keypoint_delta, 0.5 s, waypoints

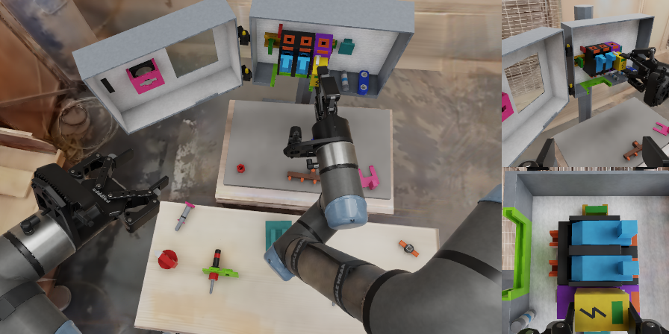R 130 650 448, -9 0 100, -1 -100 0, 46. L -191 555 211, 56 41 72, 79 0 -61, 80. Camera 1769, -3 94 35, 100 3 0

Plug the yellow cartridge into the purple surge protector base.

R502500509499460500500540500 L500500500504500497497500503
